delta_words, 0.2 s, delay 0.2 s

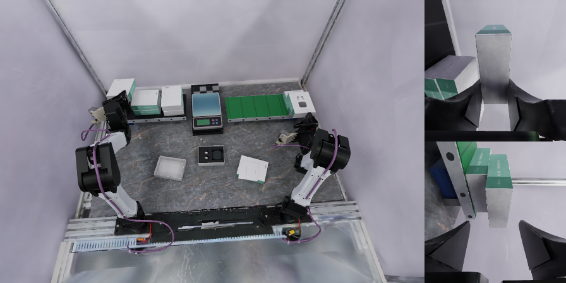R 417 849 599, -11 3 99, -1 -100 3, 80. L -411 756 674, -37 17 91, -2 -99 17, 36. Camera 968, -1 87 50, 100 2 0

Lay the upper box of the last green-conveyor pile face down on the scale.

R open 1 L left 44 down 19 away 12 tipaway 1 ccw 1 tipleft 1 close 36
